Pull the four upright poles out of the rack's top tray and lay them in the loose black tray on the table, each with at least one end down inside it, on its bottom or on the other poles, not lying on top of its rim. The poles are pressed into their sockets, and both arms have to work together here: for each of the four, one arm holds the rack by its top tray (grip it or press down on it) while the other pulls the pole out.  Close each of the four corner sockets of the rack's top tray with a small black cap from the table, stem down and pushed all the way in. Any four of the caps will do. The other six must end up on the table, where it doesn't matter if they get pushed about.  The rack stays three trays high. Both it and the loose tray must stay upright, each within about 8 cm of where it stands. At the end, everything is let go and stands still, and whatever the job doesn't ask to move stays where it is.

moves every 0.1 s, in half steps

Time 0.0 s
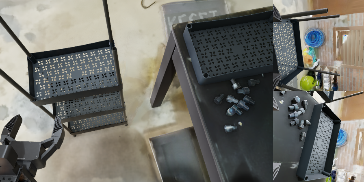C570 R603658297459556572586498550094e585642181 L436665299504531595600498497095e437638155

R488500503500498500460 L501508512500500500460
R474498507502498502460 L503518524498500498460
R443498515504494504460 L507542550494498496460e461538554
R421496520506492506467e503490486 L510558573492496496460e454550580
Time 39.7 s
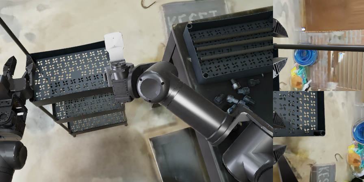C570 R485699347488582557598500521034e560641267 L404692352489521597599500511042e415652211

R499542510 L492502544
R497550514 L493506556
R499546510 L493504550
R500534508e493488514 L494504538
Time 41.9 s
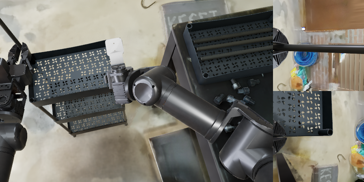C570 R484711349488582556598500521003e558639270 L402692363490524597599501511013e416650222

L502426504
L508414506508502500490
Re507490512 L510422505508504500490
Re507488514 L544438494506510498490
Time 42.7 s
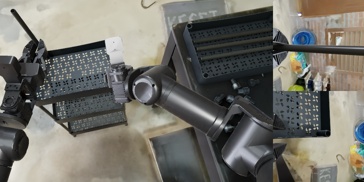C570 R484710350488582557598500521027e558638271 L423677358504522597600499497012e412650213

R505478488500500498514 L638478467506522498490
R505452484502496502500e538490510 L640482465504522498490
R507434480504492506500e552490507 L638482467504520500490e533516484
R521408479517474517500 L624482471504516500490e535516486
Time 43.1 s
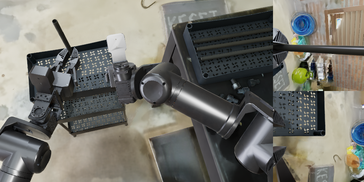C570 R485698347482579559597503526040e569636271 L453677349519522596598500480012e417653208

R528390471528458530500 L610484472504514498490
R534384466538452532500 L573482482504510500490
R518376459542450534500 L549484491502506500490
R490388455541458526500e589482451 L520480501
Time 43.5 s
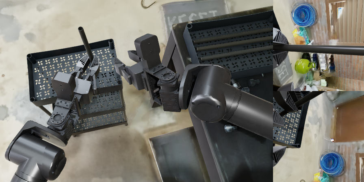C570 R489672343446552566581510558040e596631265 L467678345525524594597500474012e420654207

R470404458541468520500e544500460 L508478504
R436426463535478516500 L500476506506498500490
R427448472530488510500 L500476508506498500490
R431470474518494505500 L502478506
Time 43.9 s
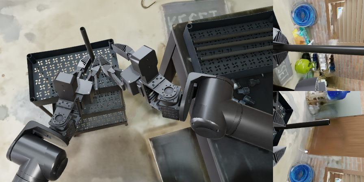C570 R478656338433528568571501570040e597633261 L467678345525524594597500474012e420654207

R457486486510498503500 L500478506
R480498493 L498482506
R492506494 L498488504
R498506496 L500494502
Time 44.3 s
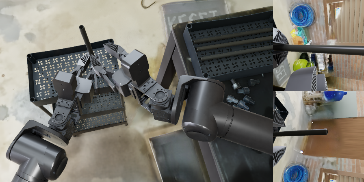C570 R474655337432525569571499570040e594635262 L467676345525522594597500475012e420654207

R498506496 L500496502
R498506496
R500504496
hold
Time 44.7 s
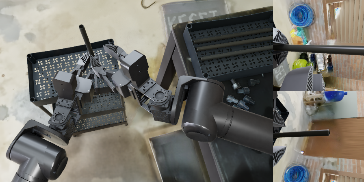C570 R474655337432526569571499570040e594635262 L467675345525522594597500475012e420654207

hold
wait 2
R492506506
R481510513504500500500
R467512524508498498500
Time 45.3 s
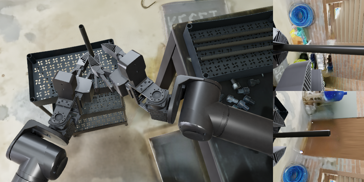C570 R471656338432524569571498570040e591636263 L467675345525522594597500475012e420654207

R458514534508498498500
R466508532
R477506525
R487502515500502500460
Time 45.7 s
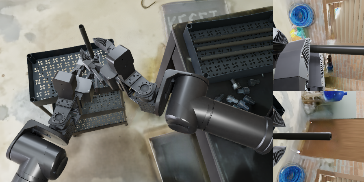C570 R466658344432523570571495571040e585637266 L467675345525522594597500475012e420654207

R494500506500500500460
R498500502500500500470
R500502502500500500488
R500502502500500500488
R500502502500500500488
L500500498500502500531
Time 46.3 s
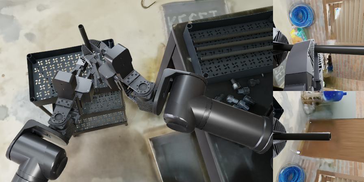C570 R465658344432523570571496571013e584637266 L467675346524522595597501475012e420654208

L500500498500502500531
L500502496500500500526
L498500496500500500510
L495494482
